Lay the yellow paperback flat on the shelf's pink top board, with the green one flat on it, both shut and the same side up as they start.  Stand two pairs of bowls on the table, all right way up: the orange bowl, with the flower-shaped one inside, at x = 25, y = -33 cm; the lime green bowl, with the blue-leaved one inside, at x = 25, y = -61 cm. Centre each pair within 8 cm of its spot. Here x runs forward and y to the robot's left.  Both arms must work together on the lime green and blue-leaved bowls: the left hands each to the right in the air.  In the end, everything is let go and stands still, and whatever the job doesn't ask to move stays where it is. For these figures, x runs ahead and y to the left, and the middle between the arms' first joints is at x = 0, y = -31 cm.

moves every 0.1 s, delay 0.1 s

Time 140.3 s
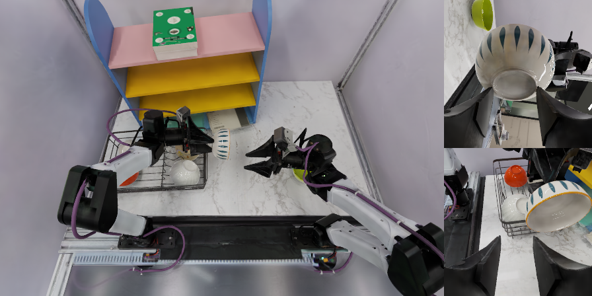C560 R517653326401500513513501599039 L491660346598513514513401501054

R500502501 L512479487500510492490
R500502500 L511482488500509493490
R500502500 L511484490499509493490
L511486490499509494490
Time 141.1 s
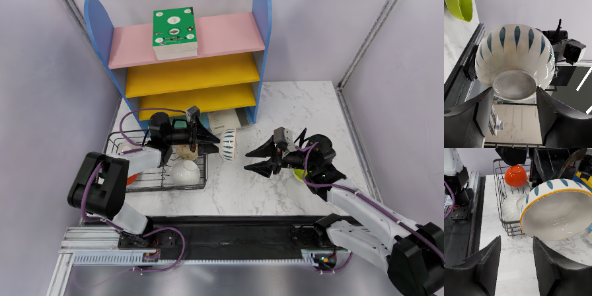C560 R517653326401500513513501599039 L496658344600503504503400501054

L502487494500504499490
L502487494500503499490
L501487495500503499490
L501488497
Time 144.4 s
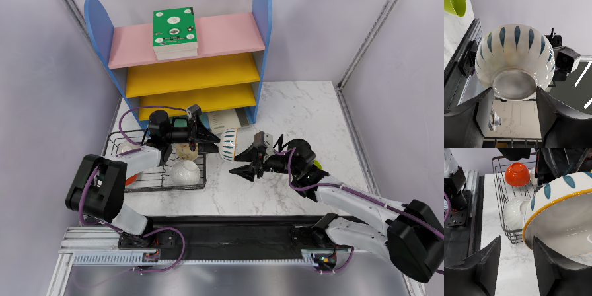C560 R505657325401503515515503599039 L497655342600502501502400501054

R496480507503502505500
R497482506503501504500
R499489504502501503500
R500496502
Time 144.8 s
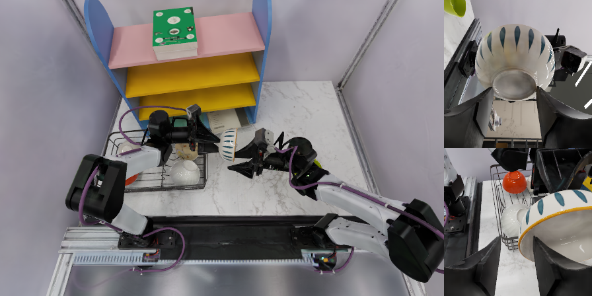C560 R504653326401499516516501599039 L497655342600502501502400500054

hold
R501502500
R501503500
R501503500
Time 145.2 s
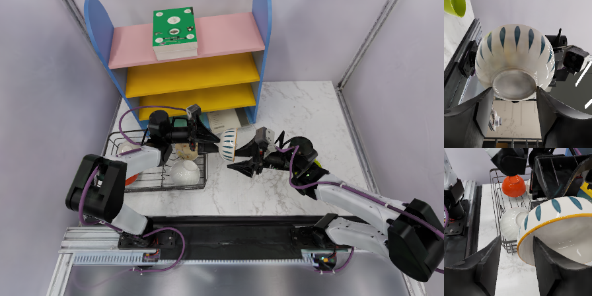C560 R504652327401497516516501599039 L497655342600502501502400501054

R501503500
R501503500
R501503500
R501503500
R501502500
R500503499
R500503499499500499467
R500503499499500499467
R501503500499500499476
R500502499
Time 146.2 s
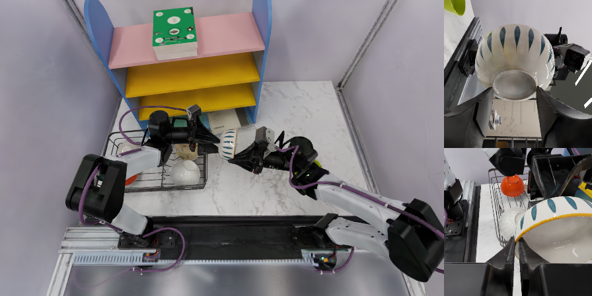C560 R504652327402498517517501599005 L497655342600502500502400500054

R500502498
R500502498
R500502498499499499495 L500499501500500500514
R500502498499499499495 L500499501500500500514
R500502498 L500499501500500500513
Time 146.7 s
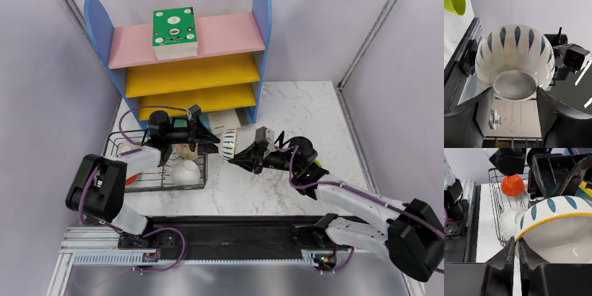C560 R504653327401499517517502599005 L497655342600502500502400500060

R500496499
R500495500503499502496
R500495500502500502496
R500495499502499502496
R512497499502500500496 L487502501501497502500
R526498501503500499496 L474504502502495505500
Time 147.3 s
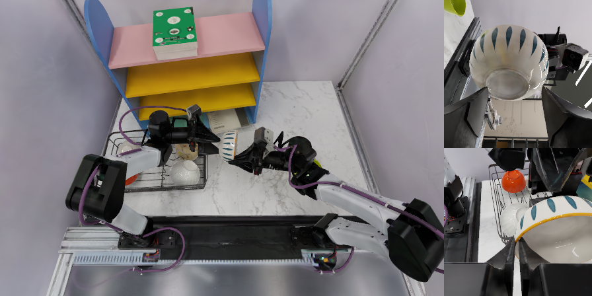C560 R505654327401500517517503599005 L497655342600502500502400500067

R535506500503503491496 L466509502503491511500
R537511502504505484496 L465512499505489516500
R534518499504505477496 L468514493505491521500
R533523500503504472496 L469518493504492525500
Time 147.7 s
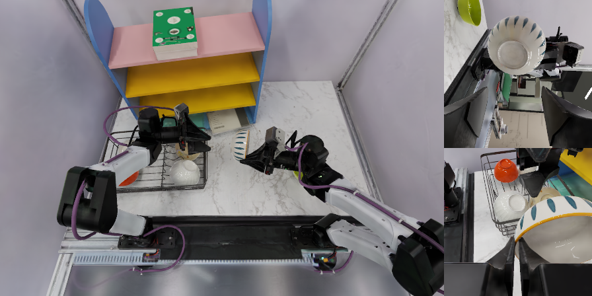C560 R516657327403511522522501597004 L487655345598512513513401495067

R536523501503504470496 L466523492501493528500
R540523503503505469496 L463526489499494529500
R543523502503505469496 L462525484498497530500
R544522501503505468496 L461522481499499530500
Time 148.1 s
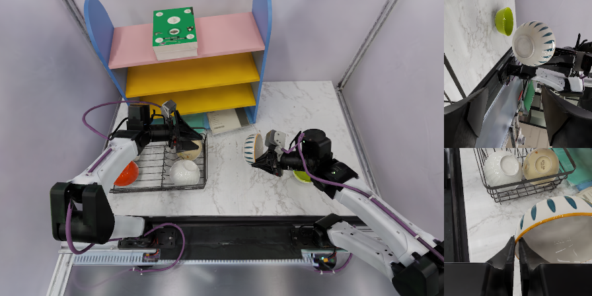C560 R524662328409533526526496597004 L478659348592532523535406493067

R546519500504504468496 L460518480499501530500
R547516500504503468496 L459517480499503530500
R548515501503502468496 L458516480498504530500
R549515501502502467496 L458516480497505530500
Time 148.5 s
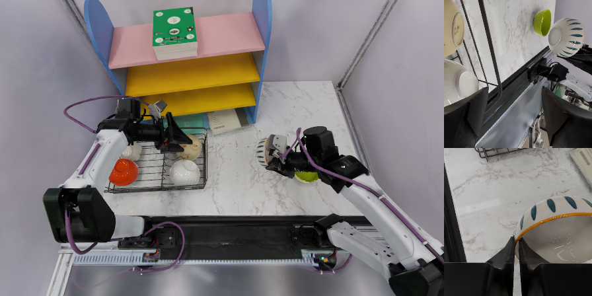C560 R538668327425559530528487595004 L465662347576558528562422492067

R550515501501501467496 L457518481495506530500
R551514500501500467496 L456519482494506529500
R552513501500499467496 L455518482493507529500
R552512500499499467496 L454517482493507529500
